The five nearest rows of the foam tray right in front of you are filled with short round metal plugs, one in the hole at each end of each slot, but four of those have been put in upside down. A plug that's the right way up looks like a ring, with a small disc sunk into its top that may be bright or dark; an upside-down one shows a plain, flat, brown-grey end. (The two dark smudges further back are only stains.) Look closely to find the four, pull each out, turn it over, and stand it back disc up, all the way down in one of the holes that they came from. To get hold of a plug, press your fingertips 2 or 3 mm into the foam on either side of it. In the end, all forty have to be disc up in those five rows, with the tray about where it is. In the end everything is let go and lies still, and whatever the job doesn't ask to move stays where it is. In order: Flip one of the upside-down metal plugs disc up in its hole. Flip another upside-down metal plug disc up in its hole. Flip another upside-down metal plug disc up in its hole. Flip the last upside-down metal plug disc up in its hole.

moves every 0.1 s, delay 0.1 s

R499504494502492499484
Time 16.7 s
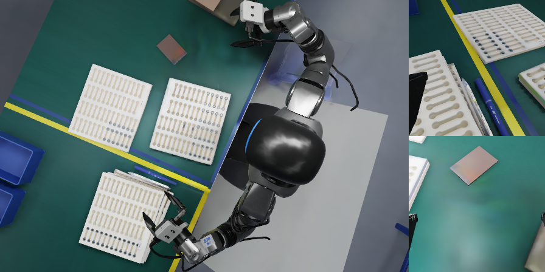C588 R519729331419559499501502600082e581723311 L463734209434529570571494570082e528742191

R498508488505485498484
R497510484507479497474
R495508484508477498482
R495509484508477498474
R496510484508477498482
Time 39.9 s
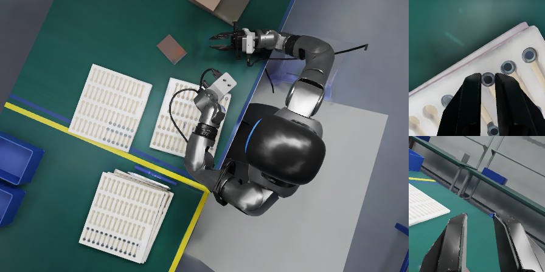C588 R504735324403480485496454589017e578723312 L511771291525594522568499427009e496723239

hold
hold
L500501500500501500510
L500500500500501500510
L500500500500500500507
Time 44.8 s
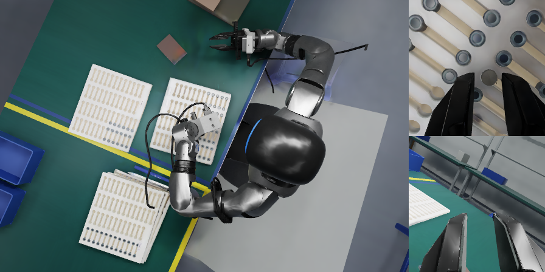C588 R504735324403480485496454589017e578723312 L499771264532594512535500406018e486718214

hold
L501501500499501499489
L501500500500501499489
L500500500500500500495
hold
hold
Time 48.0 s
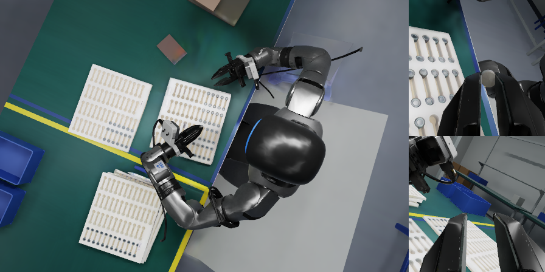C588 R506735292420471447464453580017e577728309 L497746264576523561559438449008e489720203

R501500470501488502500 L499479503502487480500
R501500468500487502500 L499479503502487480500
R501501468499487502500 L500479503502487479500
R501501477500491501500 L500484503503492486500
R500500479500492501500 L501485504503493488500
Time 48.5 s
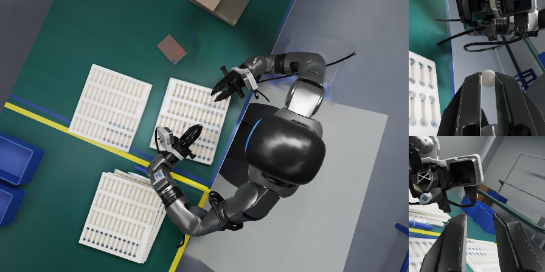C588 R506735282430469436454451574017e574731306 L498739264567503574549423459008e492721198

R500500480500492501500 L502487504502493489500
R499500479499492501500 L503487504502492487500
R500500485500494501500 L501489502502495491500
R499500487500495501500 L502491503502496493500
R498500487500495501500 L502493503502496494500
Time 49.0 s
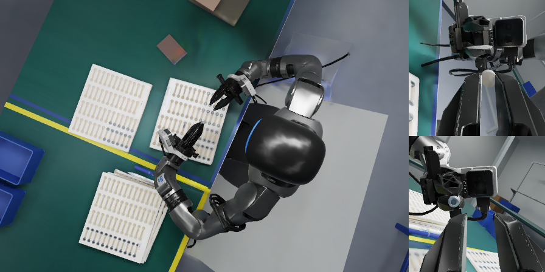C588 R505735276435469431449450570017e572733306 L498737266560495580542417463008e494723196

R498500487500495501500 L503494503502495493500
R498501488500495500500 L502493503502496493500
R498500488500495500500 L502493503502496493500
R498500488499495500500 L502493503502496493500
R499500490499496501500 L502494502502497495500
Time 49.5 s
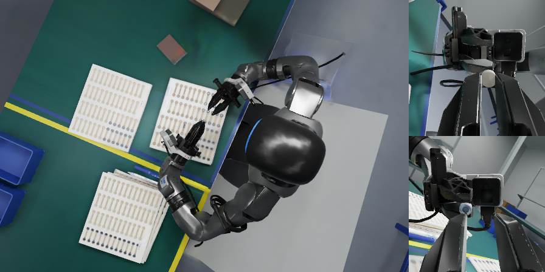C588 R504735272439468427446450567017e570734305 L500736267554489584536413466008e496724194

R500500493 L501494501502498497500
R500500496 L500495500
R501499496 L500496500
R501498496 L499496500
R501498496 L499496500
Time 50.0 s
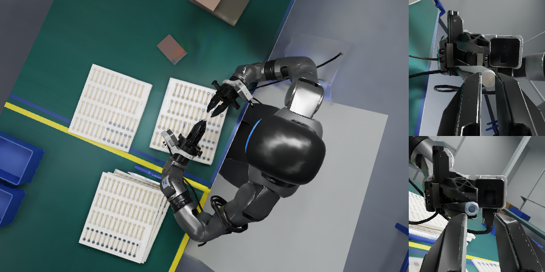C588 R504735271440468427445450567017e569734305 L500735268552488584535413466008e496725194

R501498497 L500497500
R500499498
hold
hold
hold
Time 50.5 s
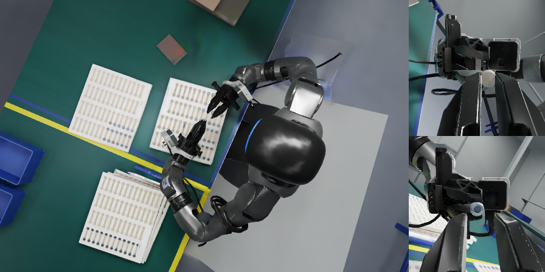C588 R504735271441467426444450566017e568735305 L500735268552487584534413465008e496725194

hold
R498499497
R497499495
R495499494
R494500495
R493500495
R495500497
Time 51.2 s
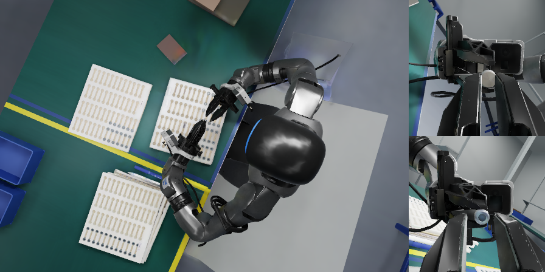C588 R502734268442467426444450566017e568735304 L500735268552487584534413465008e496725194

R496500499
R496500500
R497500500
R498500501
R498501501
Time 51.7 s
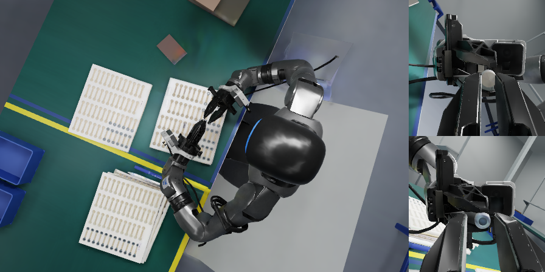C588 R501734267442467425444450566017e567736303 L500735268552487584534413465008e496725194

hold
hold
hold
hold
hold
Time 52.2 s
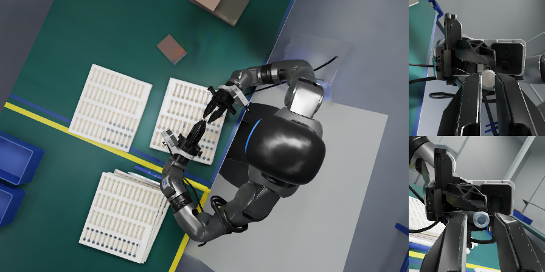C588 R501734267441467426444450566017e567736303 L500735268552487584534413465008e496725194

hold
hold
R500500500500500500489
R500500500500500500489
R500500500500500500494
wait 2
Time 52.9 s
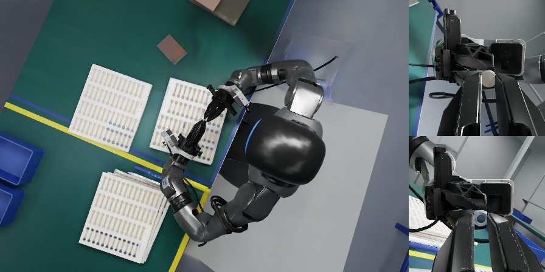C588 R501734267441467426444450566008e567736303 L500735268552487584534413465008e496725194

hold
L500500500500500500510
L500500500500500500510
L500500500500500500507
hold
hold
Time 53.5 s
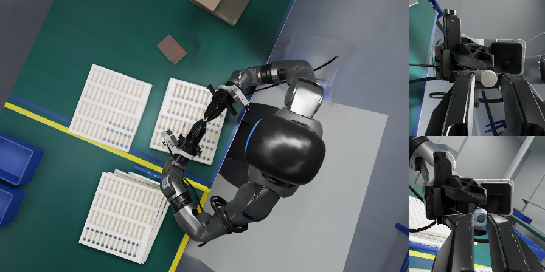C588 R501734267441467426444450566008e567735305 L500735268552487584534413465018e497724193

hold
R503503502507497497500 L492500491499497501500
R507506504514493495500 L483500482497495501500
R507509503519490493500 L478499475496493502500
R503510500518490493500 L477499475496492501500
R500513497518491492500 L478500473496492501500
R499514496518491492500 L479499474496492501500e508493487
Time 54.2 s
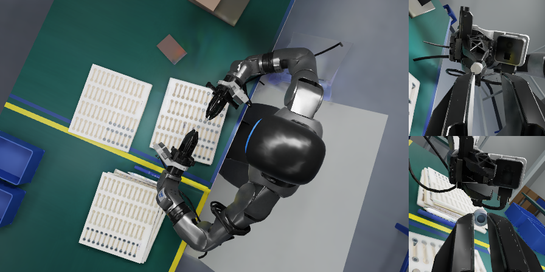C588 R502738269449493414433442545008e566729311 L492735258544493589539412473018e498719188

R500515495519490492500 L479500473496492502500e508493488
R499516496520490492500 L478500472496492503500
R499516496520490492500 L477500471495492503500
R499516497520491492500 L478501471495491502500
R499516497520491492500 L479502470495491502500
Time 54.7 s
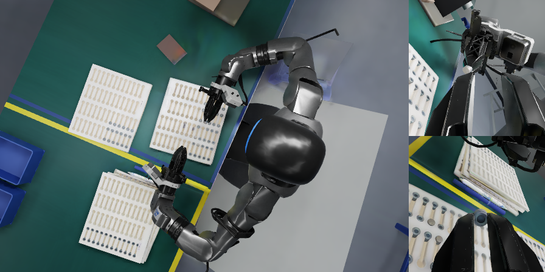C588 R501745267463523410421441517008e561724316 L483734246534498594543412483018e500715183

R499516497520491492500 L479502470495491503500
R499516497520491491500 L478502470495491503500
R499516498520491491500 L478502470494491502500
R499517499520491492500e481498499 L485502479495494501500
R498517499520491492500e479499497 L492503488497497501500
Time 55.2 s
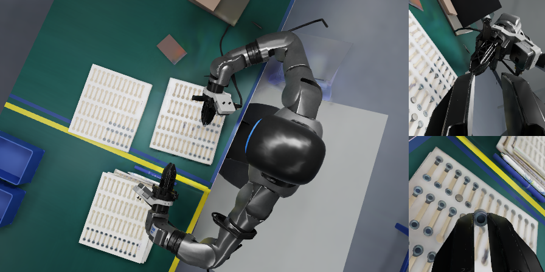C588 R501751265480553417414450488008e552721317 L475734235523504597547412493018e502711180

R498516499520491492500 L497502495
R498515501521491492500 L498502497
R499516500520491492500 L498503498
R499516500520492492500 L498503498
R498517501521492492500 L498503498
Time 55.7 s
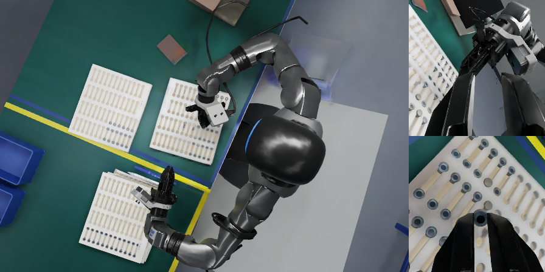C588 R500757263499575434413466463008e542720315 L475734234523505597548412493018e502710180

R498517503521492492500
R498517504521492493500
R498516504520493493500
R498511504514495495500
R498509505512496496500
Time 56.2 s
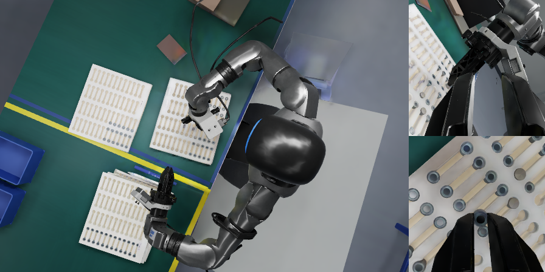C588 R500764262515589458417488445008e531718309 L475735234523506597548412494018e502710180

R498507504511496497500e484489492
R497507502512495497500e482487490
R498506503510497497500
R499507501505499497500
R498506502
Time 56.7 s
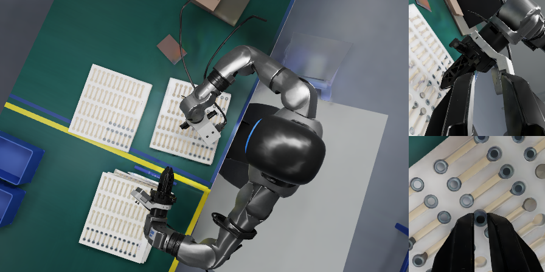C588 R500767263522594472420500439008e525715306 L475735234523505597548412494018e502710180

R497503502
R497500501e497493501
R497499501e497493501
R497498500
R497498500
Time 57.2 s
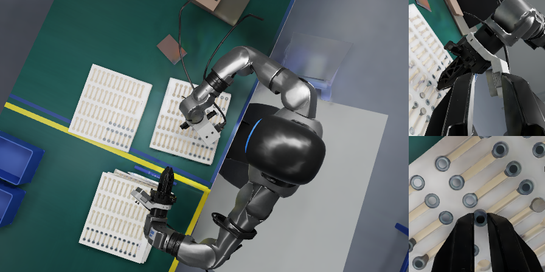C588 R500769263523594473421502439008e524714305 L475735234523505597548412494018e502710180

R496497501
R496497500
R497498500
R498499500
hold
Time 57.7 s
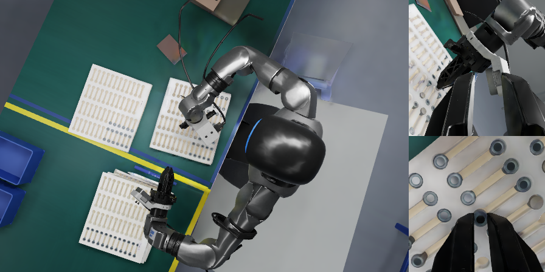C588 R499768264522594473420501439008e524714305 L475735234523505597548412494018e502710180

hold
R499502500
R499504500
R500505500
R501506500
R502506500
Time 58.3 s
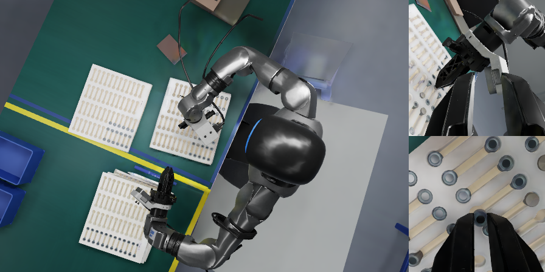C588 R499769264521594472420500440008e524714305 L475735234523505597548412494018e502710180

R503505500
R503503500
R503503500
R502503500
R502503501
R502502500
hold
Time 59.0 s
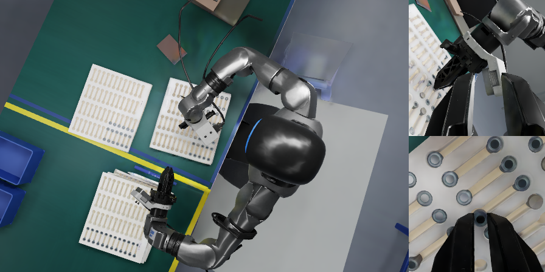C588 R499770264522594472420501440008e524715305 L475735234523505597548412494018e502710180

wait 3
R500501500
hold
R500501500
R500501501
R500502501
hold
hold
R500501500e497495500
R500502500e497495500
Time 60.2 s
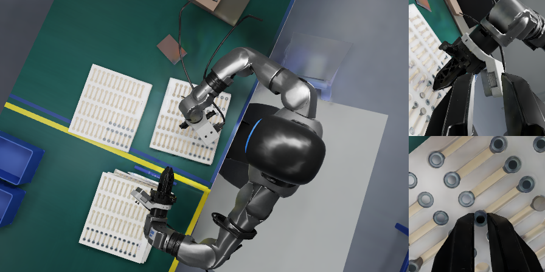C588 R499771264522594473420501439008e524715304 L475735234523505597548412494018e502710180

hold
R499501501
R499502500
hold
hold
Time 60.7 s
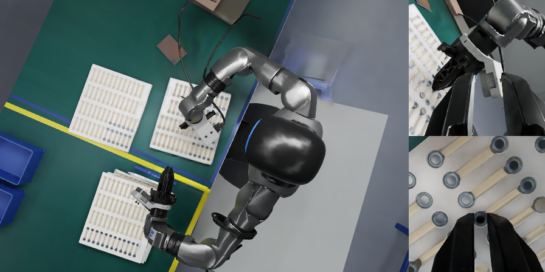C588 R499771264522594473421501439008e524714304 L475735234523505597548412494018e502710180

hold
hold
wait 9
R500501501500501501510
R500501500500501501510
R499501500500501501507
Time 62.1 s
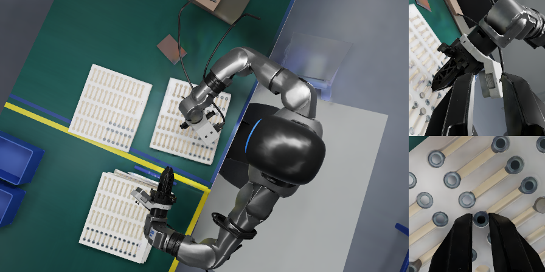C588 R500771264523594473421502439015e524714304 L475735234523505597548412494018e502710180

R498500499
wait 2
R499495499
R499490499
R493483492
R489478485
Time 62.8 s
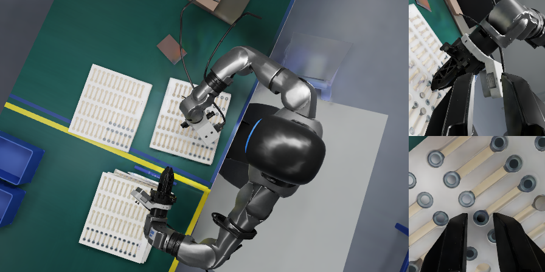C588 R499769263520594473420500440017e523713304 L475735234523505597548412494018e502710180

R488485484
R491494490
R494499494
R495499495
R495499495
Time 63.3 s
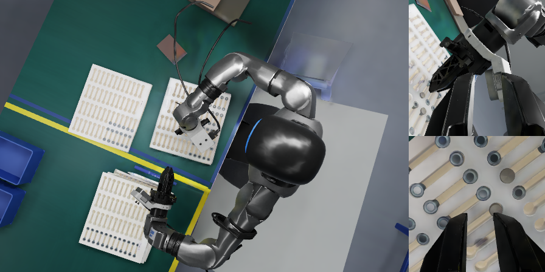C588 R495767258521594472420500440017e520712300 L475735234523505597548412494018e502710180

R495499495500500499500e494494493
R495500495e494494492
R498500498
hold
R500497501
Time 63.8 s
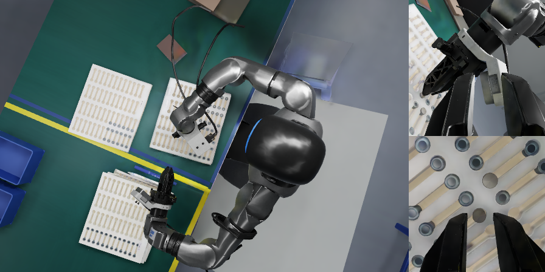C588 R493768256521594472419500441017e518711297 L475735234523505597548412494018e502710180

R500497501
R500497501
R500498501
hold
hold
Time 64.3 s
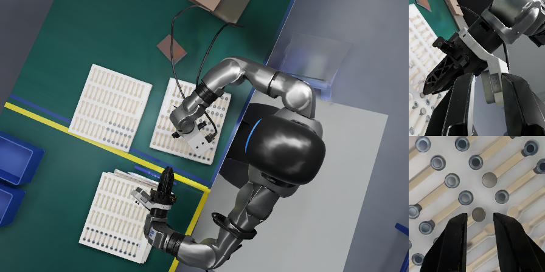C588 R493767256521594472420501441017e518711297 L475735234523505597548412494018e502710180

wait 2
R500503500
R501506500
R501506500
R502507499
R501508500
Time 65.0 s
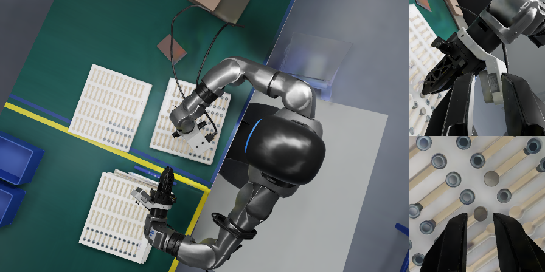C588 R493768256522593472419501441017e518711297 L475735234523505597548412494018e502710180

R501508500
R501507500
R501506499
R501507499
R501506499
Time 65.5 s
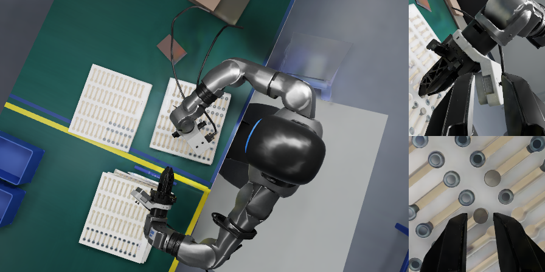C588 R493770256522593472419501441017e518712296 L475735234523505597548412494018e502710180

R501504500
R502503499
R502503499
R502503499
R502503499
R501502500
hold
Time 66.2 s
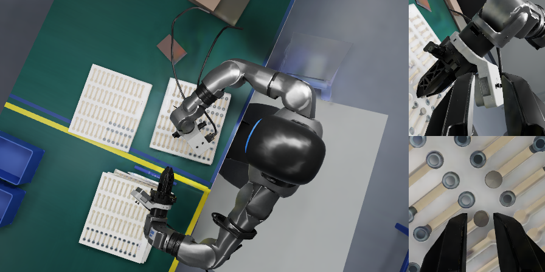C588 R493771256522594472420501441017e518713296 L475735234523505597548412494018e502710180

hold
hold
R500500500500500500489
R500500500500500500489
R500500500500500500494
hold
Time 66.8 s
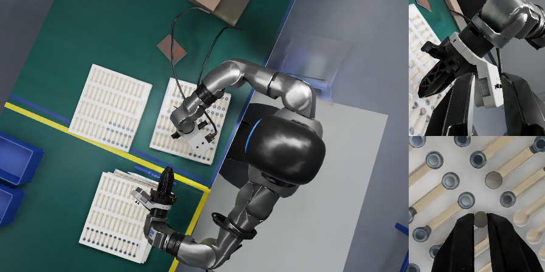C588 R493771256522594472420501441008e518713296 L475735234523505597548412494018e502710180

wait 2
R500498500
R500496500
R500492500
R500489500
R500484500493504503500
R499481500486507505500
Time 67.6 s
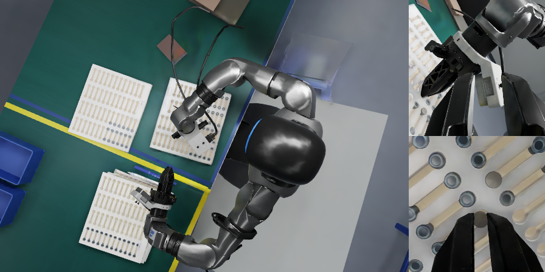C588 R493769256521593471420500441008e520712299 L475735234523505597548412494018e502710180

R499480500481509507500
R501479496479508508500
R501478497479508509500
R502477497478508509500
R502477497478508509500 L504500506501502499500
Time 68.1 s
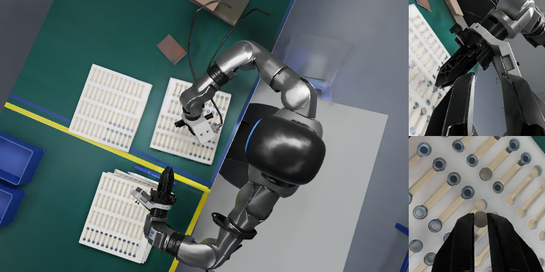C588 R494763259505584445413477457008e529713310 L475735234523505597548412494018e501711181

R502477499478509509500 L508500513502504499500
R501477500479509509500 L510500518502505499500
R501477501479509509500 L512499519503506499500
R502477501479508509500 L512499519503506498500
R502477502478508509500 L512499519504506498500
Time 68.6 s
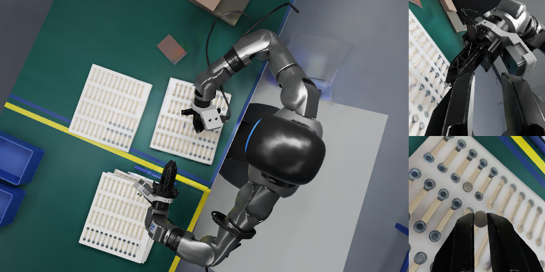C588 R496756260487564424412457480008e541715317 L478735240528503596546412489018e501713182

R503477503478509510500 L512499519503506498500
R502477504478509510500 L512499519503506498500
R502478507479510509500 L513499519503506498500
R502478506479509509500e524511499 L513499519504506498500
R503479509480510509500e524512497 L513499519504506499500
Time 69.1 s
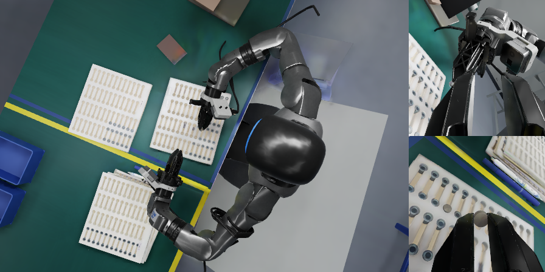C588 R498750262469536412417445507008e552719318 L483735248536497593543412481018e499716185

R502478509480510510500 L513499519503506499500
R502479509480510511500 L514499519503506499500
R503481509480509510500 L514499518503506498500
R504481508480509509500 L514499518503506498500
R505481509480509509500 L514499518503506498500
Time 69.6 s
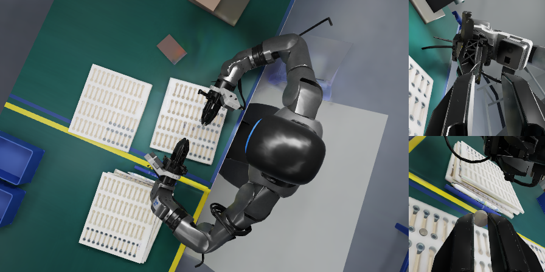C588 R500743265453505412427441535008e560724316 L488735256543493590540412474018e498720188

R503486506486506506500 L511499513503505499500
R502488506488506505500 L510499511502505499500
R502489506488506505500 L509499510502504500500
R503489505487506505500 L510500511502504500500e500510508
R502492504492504503500 L508500508501503500500
